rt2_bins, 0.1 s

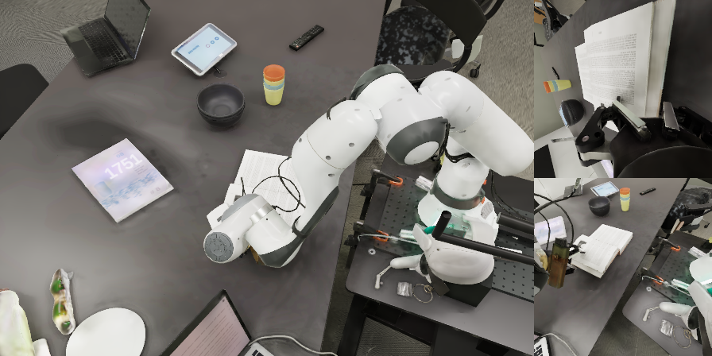R 501 277 44, 12 -65 -75, -14 74 -66, 72. Camera 152 926 1166, 26 -58 -77, -91 -41 0

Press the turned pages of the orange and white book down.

0 128 128 128 128 128 128 48
